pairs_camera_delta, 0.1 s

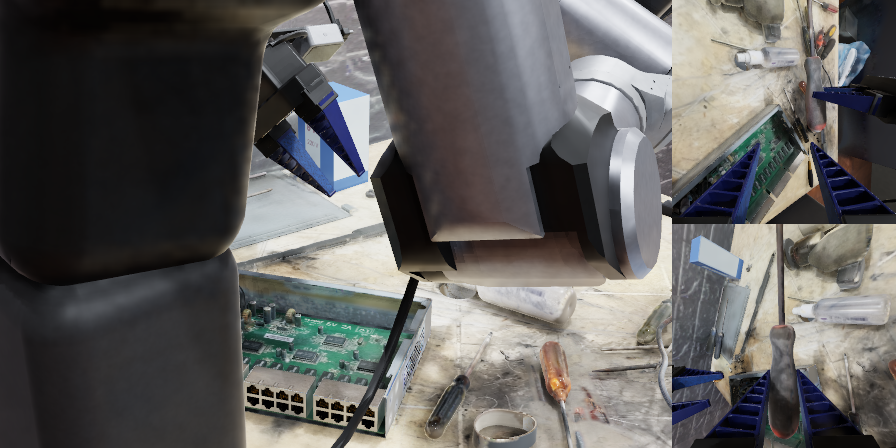R 120 -8 992, -28 38 88, 69 72 -10, 31. L 6 -47 1010, 66 74 11, 48 -31 -82, 58. Camera 544, 0 -91 -42

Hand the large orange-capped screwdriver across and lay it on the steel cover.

R: position x=-15 y=-10 z=+22 rotation rx=+2.6 ry=+0.5 rz=+6.0 grip=-31 | L: position x=+50 y=+19 z=-7 rotation rx=-2.8 ry=+2.1 rz=-3.3
